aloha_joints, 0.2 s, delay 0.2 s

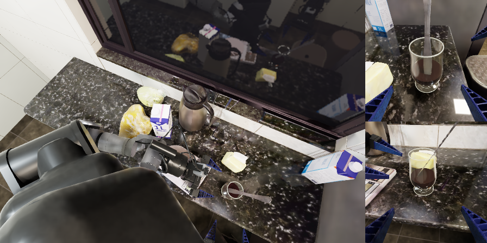R joints 39 -60 19 -126 -10 -13 -75, 240 -196 88, 75 56 -33, 60 -80 1, 103. L joints -1 35 -41 -120 40 22 112, 300 -48 89, 50 -81 -32, -85 -53 1, 102. Camera 156 -17 837, 24 33 -91, 81 -59 0
[-0.023, 0.605, -0.710, -2.099, 0.693, 0.383, 1.952, 0.99, 0.687, -1.049, 0.326, -2.206, -0.182, -0.223, -1.311, 0.99]

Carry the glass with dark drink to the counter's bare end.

[-0.059, 0.554, -0.737, -2.020, 0.683, 0.363, 1.968, 1.00, 0.719, -1.060, 0.310, -2.201, -0.183, -0.253, -1.311, 1.00]
